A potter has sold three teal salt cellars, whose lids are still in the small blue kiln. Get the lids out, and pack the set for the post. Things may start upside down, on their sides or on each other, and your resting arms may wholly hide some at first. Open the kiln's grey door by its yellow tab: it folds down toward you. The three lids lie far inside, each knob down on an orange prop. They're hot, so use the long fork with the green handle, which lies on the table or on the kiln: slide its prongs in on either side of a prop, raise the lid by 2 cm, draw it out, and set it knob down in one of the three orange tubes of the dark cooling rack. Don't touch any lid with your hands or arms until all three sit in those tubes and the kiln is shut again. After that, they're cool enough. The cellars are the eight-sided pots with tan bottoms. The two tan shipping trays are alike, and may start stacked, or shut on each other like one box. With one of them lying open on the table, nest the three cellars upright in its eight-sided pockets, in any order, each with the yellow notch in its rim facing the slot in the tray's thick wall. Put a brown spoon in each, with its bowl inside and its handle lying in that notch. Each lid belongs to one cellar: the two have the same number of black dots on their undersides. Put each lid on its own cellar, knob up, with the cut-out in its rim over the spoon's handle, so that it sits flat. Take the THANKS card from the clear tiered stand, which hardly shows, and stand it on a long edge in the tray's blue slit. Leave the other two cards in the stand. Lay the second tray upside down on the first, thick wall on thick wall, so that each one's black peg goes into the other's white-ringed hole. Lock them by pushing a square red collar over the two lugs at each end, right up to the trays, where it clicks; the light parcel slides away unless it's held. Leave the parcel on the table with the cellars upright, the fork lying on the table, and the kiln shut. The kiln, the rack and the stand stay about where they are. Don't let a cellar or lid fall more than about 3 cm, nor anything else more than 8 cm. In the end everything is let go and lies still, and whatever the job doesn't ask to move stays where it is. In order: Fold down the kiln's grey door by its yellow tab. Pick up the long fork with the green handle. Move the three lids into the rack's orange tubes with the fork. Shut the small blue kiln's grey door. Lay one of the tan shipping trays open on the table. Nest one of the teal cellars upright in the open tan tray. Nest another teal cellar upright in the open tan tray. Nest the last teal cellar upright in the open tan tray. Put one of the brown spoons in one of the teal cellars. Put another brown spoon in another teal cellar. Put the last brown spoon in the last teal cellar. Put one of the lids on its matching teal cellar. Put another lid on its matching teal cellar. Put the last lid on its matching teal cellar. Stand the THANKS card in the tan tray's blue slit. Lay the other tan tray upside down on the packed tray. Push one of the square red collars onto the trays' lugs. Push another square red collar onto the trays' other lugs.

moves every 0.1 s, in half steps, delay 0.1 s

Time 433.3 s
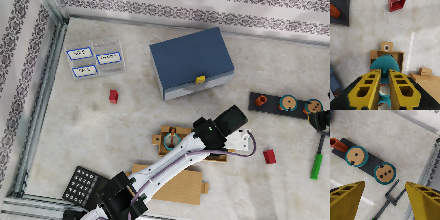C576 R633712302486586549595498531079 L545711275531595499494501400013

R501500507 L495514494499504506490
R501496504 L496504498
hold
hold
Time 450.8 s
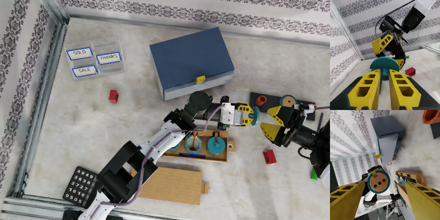C576 R579692293419527552513595471079 L568693292599507487486521403013

R542536485488484446500 L428522483501488556490
R540556483482484448500 L424492481506488556490
R538560480479484451500 L423486477509488559490
R538552483482486451500 L419500478508486565490
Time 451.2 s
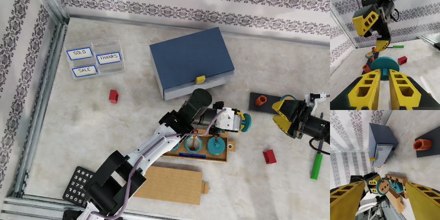C576 R585693297427548548542587475079 L560694288594531490484516403013

R538544487483486450500 L417512482506486569490
R540540489486486450500 L417508482508488568490
R542540492486486450500 L416500475508490568490
R538542490484486451500 L415500470509492567490
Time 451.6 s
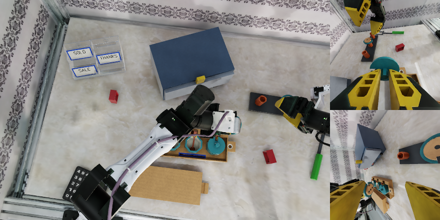C576 R593695299441567546565573477079 L552697287581558496486512402013

R535540493483484450500 L414500469509492567490
R532540492483484450500 L410508467509492567490
R533538494485484448500 L407512469509492567490
R537538491485486448500 L404514469506492566490
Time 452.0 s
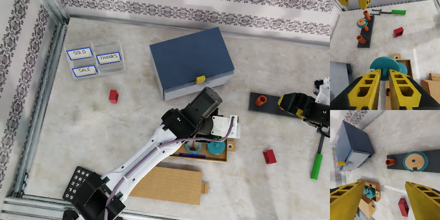C576 R599698303459581543583552481079 L544699284561579501487511401013

R539536495485486448500 L404514469506492566490
R543536499486486447500 L405520470506492566490
R542534502488486446500 L404528469505492567490
R542534502488486446500 L408536471502492567490
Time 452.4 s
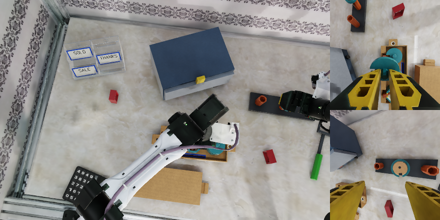C576 R605700305480589540595528485079 L536699280539592506488512401013

R542530505488486446500 L411542474499492567490
R536534507487488454500 L424550478496492557490
R530536509489490463500 L435550482494494548490
R523538507488492472500 L448544485494496538490
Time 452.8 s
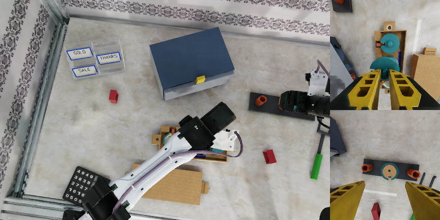C576 R609703307498593537599506491079 L531705278519598507487510401013

R518532504489494480500 L456530489495498529490
R511528501490496487500 L463522489496498524490
R506526501492496493500 L466518489495498519490
R500526500493496498500 L469518489495500519490
